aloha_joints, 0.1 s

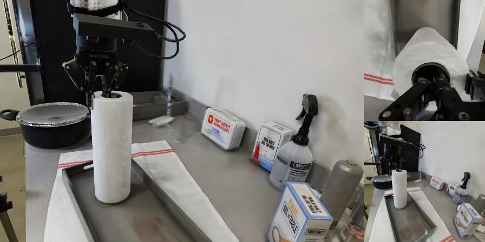R joints 11 -12 -18 -141 -7 127 -95, 444 -56 282, -2 -1 -100, -100 -8 2, 26. Camera 337 -531 448, 54 75 -39, 83 -55 9
[0.197, -0.215, -0.307, -2.453, -0.130, 2.223, -1.661, 0.30]

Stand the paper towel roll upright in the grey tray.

[0.195, -0.202, -0.320, -2.463, -0.128, 2.260, -1.695, 0.00]
